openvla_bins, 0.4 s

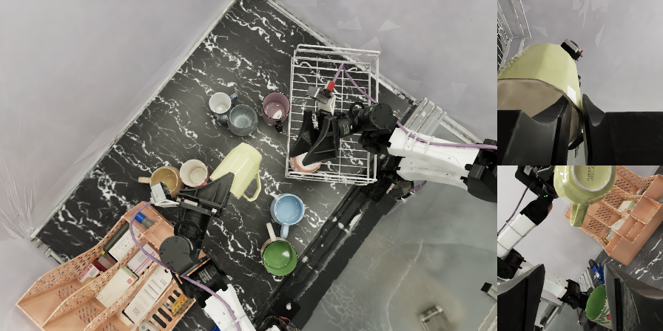R 122 -27 778, -92 31 -24, -34 -33 88, 59. L -48 25 703, 28 -94 18, -7 -20 -98, 7. Camera 1057, 0 -13 -99

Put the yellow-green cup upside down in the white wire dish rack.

118 134 125 111 123 128 167 129 128 128 127 129 129 0
